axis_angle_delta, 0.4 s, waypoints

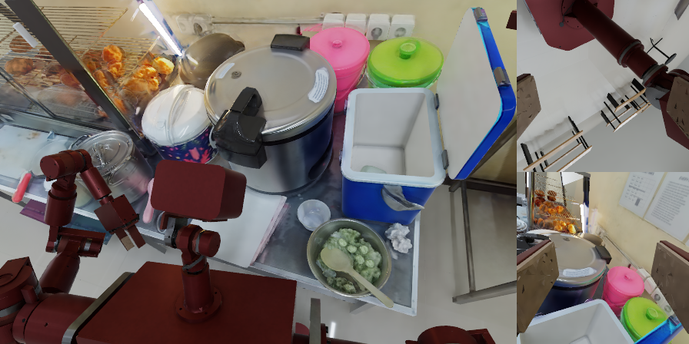R 615 -416 632, 64 75 -16, 75 -58 32, 56. L 389 345 128, -61 -47 -64, 1 -81 59, 74. Base. Head -10 66. Camera 228 -160 841, 50 20 -84, 15 -98 -15

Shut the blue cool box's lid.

right position: 1.1 -1.3 -1.6; rotation: 0.33 0.52 0.79 14.5; gripper: 5.6
left rotation: 0.16 -0.87 0.46 0.1
base: 0.0 0.0 0.0
head: 0.0 -0.1
